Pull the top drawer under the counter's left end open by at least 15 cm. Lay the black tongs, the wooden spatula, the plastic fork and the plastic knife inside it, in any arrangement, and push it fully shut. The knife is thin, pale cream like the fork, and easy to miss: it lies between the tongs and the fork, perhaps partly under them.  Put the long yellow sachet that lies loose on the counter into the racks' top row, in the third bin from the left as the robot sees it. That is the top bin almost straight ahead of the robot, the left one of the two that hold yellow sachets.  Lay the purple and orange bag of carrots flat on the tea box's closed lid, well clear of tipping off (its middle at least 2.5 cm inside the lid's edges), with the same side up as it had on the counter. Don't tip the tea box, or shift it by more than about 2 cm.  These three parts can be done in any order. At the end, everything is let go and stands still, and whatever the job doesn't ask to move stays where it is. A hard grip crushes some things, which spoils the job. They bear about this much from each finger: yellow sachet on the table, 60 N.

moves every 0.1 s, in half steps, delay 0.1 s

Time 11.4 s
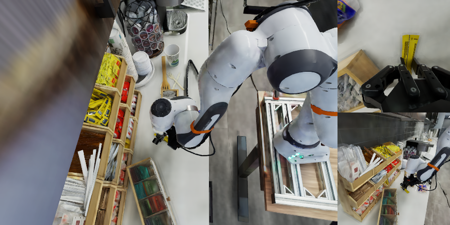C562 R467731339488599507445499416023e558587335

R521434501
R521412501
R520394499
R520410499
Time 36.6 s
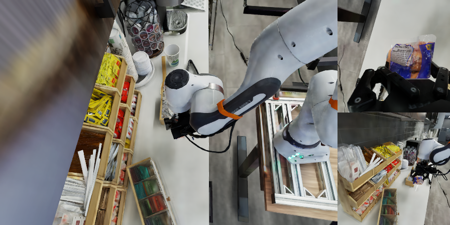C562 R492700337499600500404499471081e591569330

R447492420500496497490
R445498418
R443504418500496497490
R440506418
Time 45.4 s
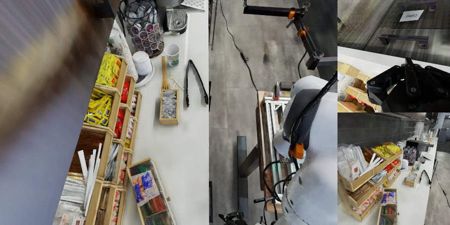C562 R527735254448569549464535413000e572590287

R487536503
R488530502
R491524502
R491520502
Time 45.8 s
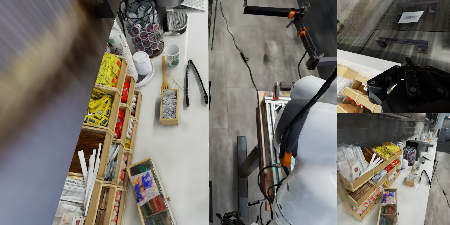C562 R525741254448569550464535414000e569594284

R491520502
R491520502
R491520502
R494514502
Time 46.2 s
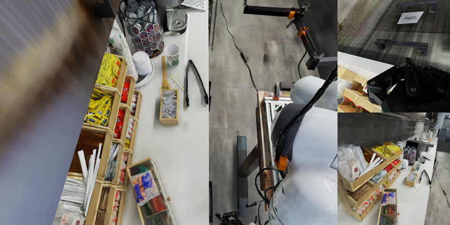C562 R525743254447569550464535414000e567596283

R494508502
R496504501
R496502501
hold
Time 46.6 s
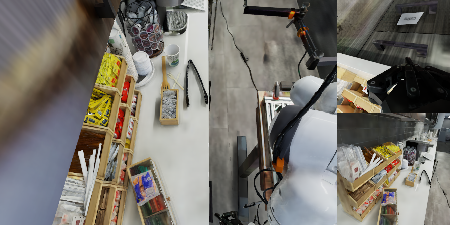C562 R524745254447569550464536414000e567597282

R497502502
hold
hold
hold
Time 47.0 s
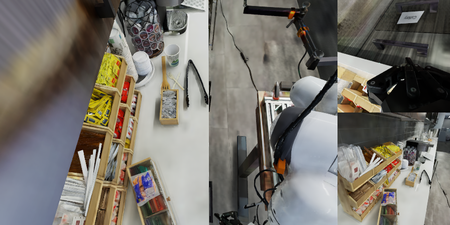C562 R524745254447568551464536414000e567597282

hold
hold
hold
R490514510
R478528520
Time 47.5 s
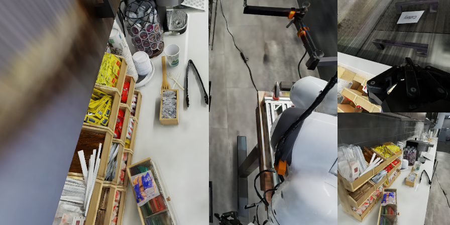C562 R524745254447568551464536414000e567598281

R465540530
R462544533
R470536526
R476532521
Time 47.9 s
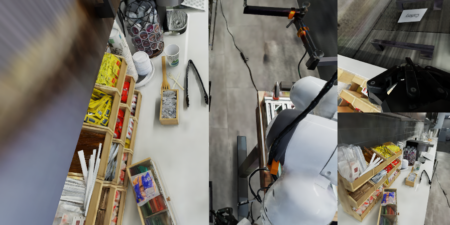C562 R519749259446567551464536414000e565600281

R480528516
R481524515
R484520512
R487520510
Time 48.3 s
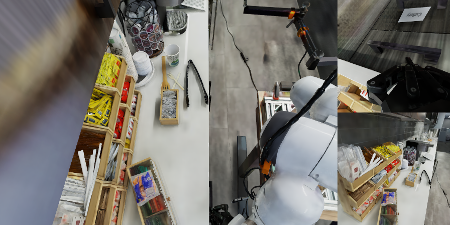C562 R516753261446567551464536414000e563603280

R490518510
R492518509
R493516508
R495516507
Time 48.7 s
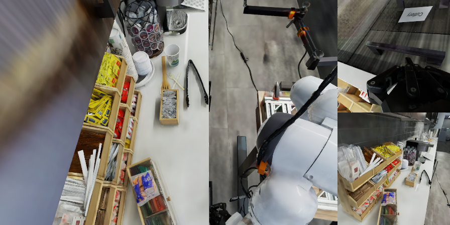C562 R515755263446567551464536414000e562604280

R495516507
R497512505
R498508504
R497506502
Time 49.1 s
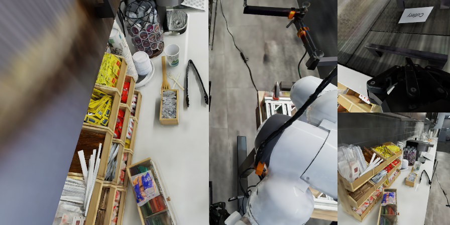C562 R514757264446567551464536414000e561605280

R498504501
hold
hold
hold
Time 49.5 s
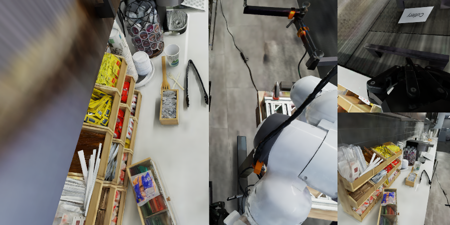C562 R514758264447567551464536414000e560606280

R503500498
R505500496
hold
hold
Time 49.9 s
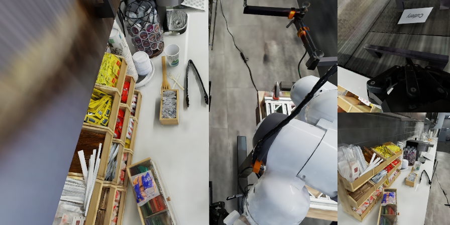C562 R514758264447568551464536414000e560606281

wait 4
R520500499501500494500
R542504498500500490500
R570506498499500476500
R592508501499502463500
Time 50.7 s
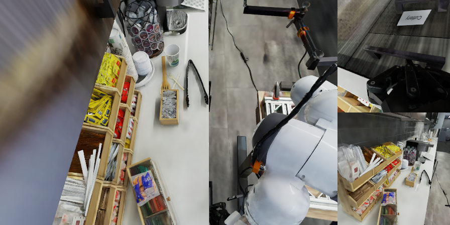C562 R516758263447569550465536414000e560605281

R617510499497502451500
R631510498495502445500
R638510497495500445500
R638510497495500445500
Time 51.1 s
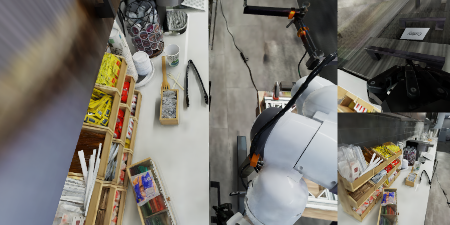C562 R526759262461577551470541414000e559604284

R638510497494500451500
R634508498495500455500
R632504500496500460500
R624502501496500462500
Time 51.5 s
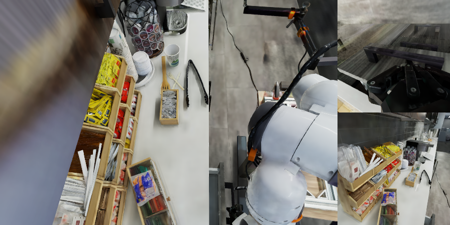C562 R542761261478584549479545413000e558602287

R598498504496500472500
R585498504497500477500
R573496506499500483500
R566494506499500486500
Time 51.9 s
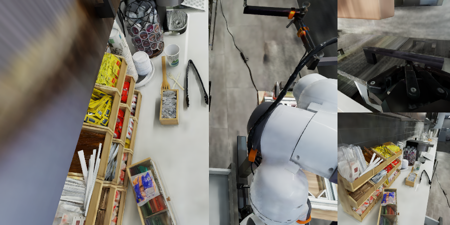C562 R554761260487587548484546413000e557602288

R562494507499500486500
R556494506498500488500
R552494507498500488500
R547494508500500490500
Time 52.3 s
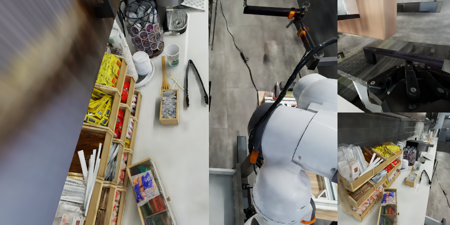C562 R559762259490587548486546412000e558602287

R546494507500500490500
R545494508500500490500
R546494507500500490500
R542494508501500492500
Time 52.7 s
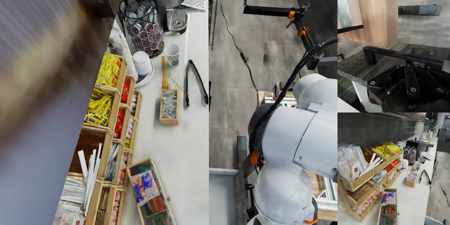C562 R562762259491588547487546412000e558601287

R537494509501502492500
R532494508499502493500
R527494509501500494500
R527494509501500494500
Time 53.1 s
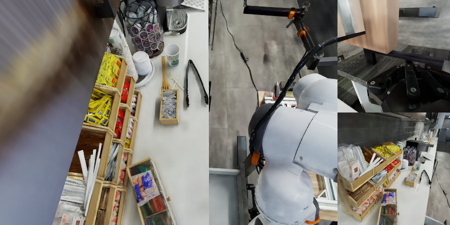C562 R564762259492588547487546412000e558601287

R527494509501500494500
R525494509
R517494509
R511494507
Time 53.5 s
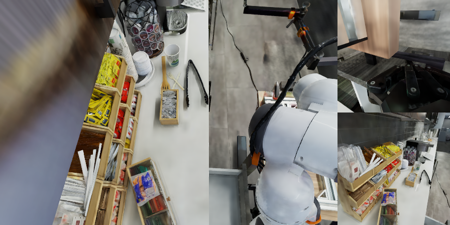C562 R566762259494588547488546412000e558601287

R508494507
R501492507
R492490506
R492474496
R490458487
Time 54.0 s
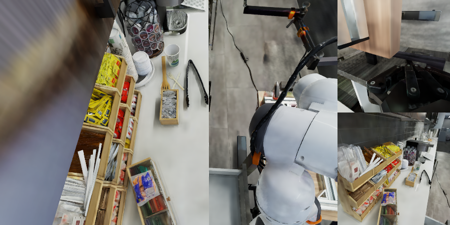C562 R566761259494588547488546412000e559601287

R492432473
R495410461
R492386461
R485370468501500504500
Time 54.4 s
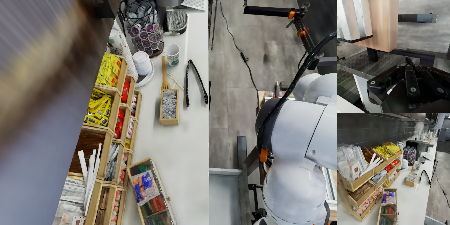C562 R567754255497589546488546412000e562596289

R456366515501508507500
R429370559497518510500
R409376598496524511500
R424410588497518510500
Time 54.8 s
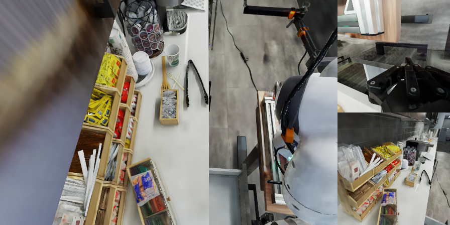C562 R565738253499589545483544412000e571585296

R426412590494518512500
R431412590492518512500
R426404600492522512500
R423408599493520513540
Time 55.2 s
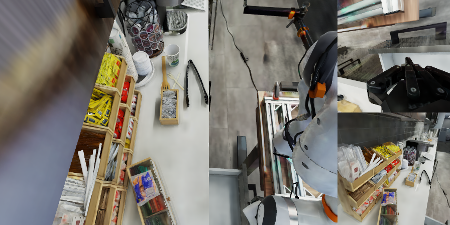C562 R556727266503590543471542414000e583575308

R425416595491518515540
R433428589493516513540
R450448565493512511536
R453454566495512509527
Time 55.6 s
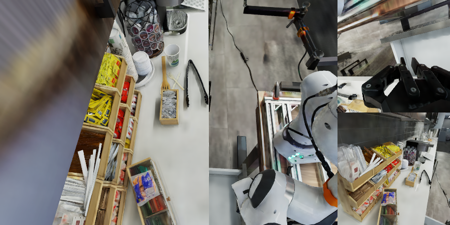C562 R547717279504592540460538416026e598569314

R451458570495512509518
R445458579493514508509
R451464564493510508500
R451466567493512508500
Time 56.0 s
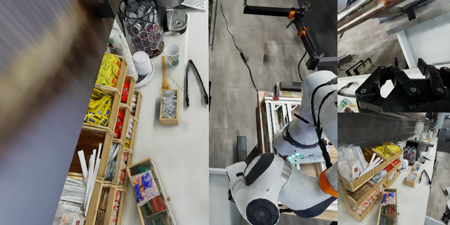C562 R542712289505593537453535419048e606568317

R452468571493512508500
R449468581493514508500
R455474566495512507500
R455474569495512507500
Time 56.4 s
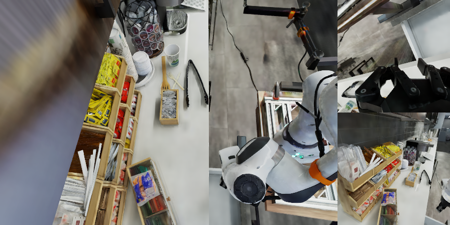C562 R537710298505594535448532421048e611567319

R455474572494512505500
R449472584494514505500
R457474568495512507500
R455474572495512507500
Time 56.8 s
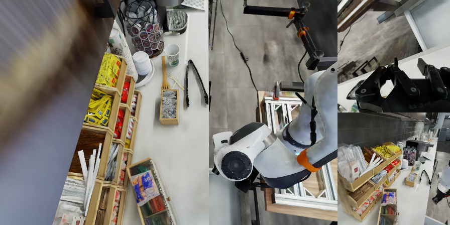C562 R532707309506595531440529425048e613567321

R453474576495512507500
R449472587495514507500
R456476573497510505500
R453474576497510505500
